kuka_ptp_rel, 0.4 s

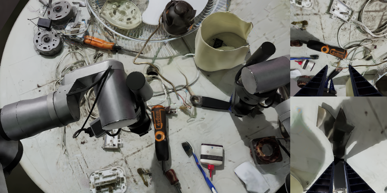R joints -59 -39 41 -58 -62 82 30, 464 -238 20, 1 0 -100, -99 13 -1, 23. L joints -71 44 -52 -105 74 89 -102, 377 46 158, 8 -13 -99, 87 50 0, 49. Camera 174 23 979, 30 2 -95, 6 -100 0

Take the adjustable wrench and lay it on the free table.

R: PTP_REL {A1 3.71, A2 -4.20, A3 -1.01, A4 -6.49, A5 -0.89, A6 0.60, A7 0.92}
R: GRIP(0.0)
L: GRIP(50.4)
